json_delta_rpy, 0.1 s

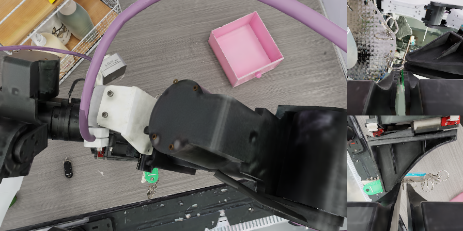R 180 26 369, 29 64 -71, 91 -41 0, 11. L 166 40 352, -27 -92 -27, 0 -28 96, 4. Camera 141 5 764, 18 -4 -98, -22 -98 0

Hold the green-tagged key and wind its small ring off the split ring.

{"right": {"position": {"x": 0.8, "y": 1.0, "z": 1.2}, "rotation": {"roll": 0.3, "pitch": -0.2, "yaw": -0.3}}, "left": {"position": {"x": 0.0, "y": 0.0, "z": -0.6}, "grip": 0.00}}
